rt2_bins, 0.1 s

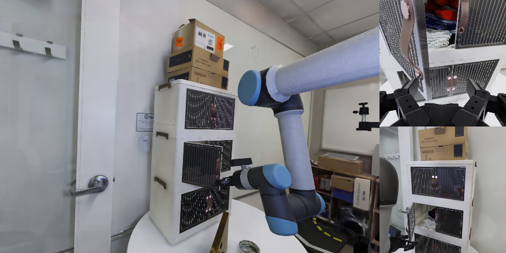R 608 63 352, 90 -9 -42, -9 -100 1, 77. Camera 92 558 623, 86 -50 -3, -50 -86 5

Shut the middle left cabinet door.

0 131 125 128 128 128 129 25
